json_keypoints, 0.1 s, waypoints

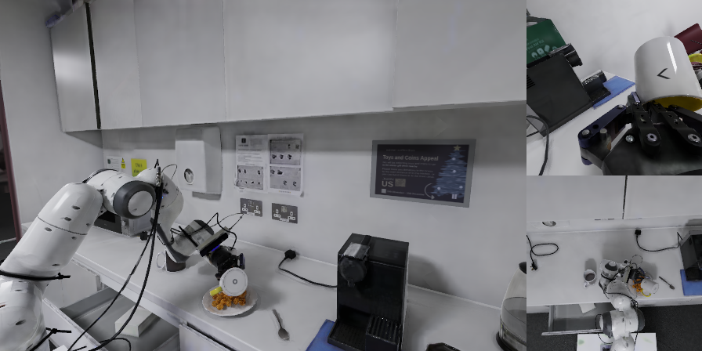R 525 -228 103, -30 -95 -6, -85 30 -43, 10. Camera -102 -773 562, 80 58 -14, 58 -81 -1
{"arm": {"points": [561.1, -113.9, 109.9, 537.2, -232.4, 109.5, 511.8, -223.5, 96.8]}}

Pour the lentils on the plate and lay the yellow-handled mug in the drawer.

{"arm": {"points": [560.0, -113.2, 110.4, 531.3, -230.1, 107.1, 514.3, -224.0, 98.5]}}
